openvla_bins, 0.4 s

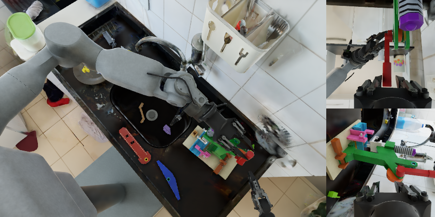R 307 235 690, -18 -85 49, -25 -45 -86, 36. L 256 136 588, 71 70 7, 67 -70 25, 33. Camera 1080, 0 -34 -94

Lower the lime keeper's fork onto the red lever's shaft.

142 125 152 115 176 106 101 119 119 127 128 128 128 96
